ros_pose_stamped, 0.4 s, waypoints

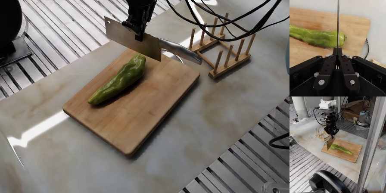R 614 -8 141, -1 3 -100, 33 -94 -3, 3. Camera 136 399 712, 45 -40 -80, -65 -76 1
pose: {position: {x: 0.6144, y: -0.0077, z: 0.1414}, orientation: {x: -0.985, y: -0.169, z: 0.003, w: 0.017}}
gripper: {position: 0.0032}

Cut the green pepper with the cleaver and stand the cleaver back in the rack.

pose: {position: {x: 0.6153, y: -0.0057, z: 0.1386}, orientation: {x: -0.985, y: -0.172, z: 0.005, w: 0.017}}
gripper: {position: 0.0000}
